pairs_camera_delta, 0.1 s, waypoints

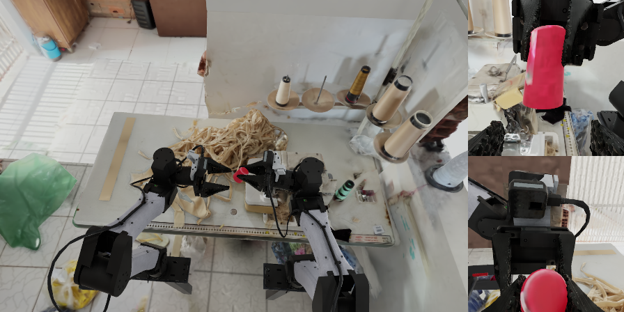R 24 47 776, -98 -16 8, 18 -85 49, 26. L -23 68 815, 100 7 -2, -7 83 -55, 58. Camera 1000, 1 -52 -86

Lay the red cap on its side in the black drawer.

R: position x=-4 y=-3 z=+2 rotation rx=-1.6 ry=-0.1 rz=-0.4 grip=-6 | L: position x=+4 y=-10 z=-5 rotation rx=+0.9 ry=+0.3 rz=-0.7 grip=+1
